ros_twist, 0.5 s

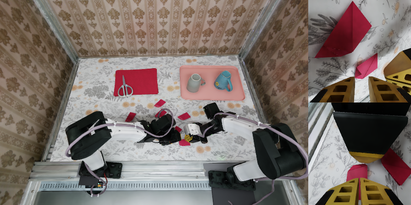R 171 -103 43, -21 72 -66, 96 27 -2, 0. L 166 -53 33, 9 -64 -77, 14 -75 64, 14. Camera -93 20 851, 49 6 -87, 8 -100 -2

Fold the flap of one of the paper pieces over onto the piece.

right_twist: {linear: {x: 0.001, y: 0.000, z: 0.000}, angular: {x: 0.00, y: -0.01, z: 0.00}}
right_gripper: {position: 0.000}
left_twist: {linear: {x: 0.001, y: 0.000, z: 0.001}, angular: {x: 0.00, y: 0.00, z: -0.01}}
left_gripper: {position: 0.015}
